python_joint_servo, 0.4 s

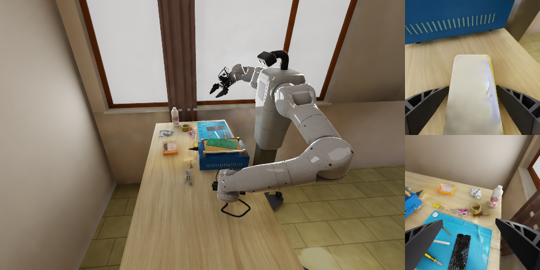R joints 12 56 -5 -129 55 31 49, 262 -411 264, 76 32 -56, 40 -91 3, 89. L joints 98 -18 -73 -95 -18 -17 -75, 245 276 14, -16 -65 -75, -97 24 1, 90. Camera 392 889 663, -3 -87 -49, -100 3 0
right.servo_j([0.210, 0.970, -0.095, -2.243, 0.952, 0.536, 0.863])
right.gripper.move(0.089)
left.servo_j([1.703, -0.312, -1.270, -1.655, -0.307, -0.302, -1.307])
left.gripper.move(0.090)

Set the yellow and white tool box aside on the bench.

left.servo_j([1.709, -0.311, -1.272, -1.657, -0.305, -0.305, -1.299])
left.gripper.move(0.050)
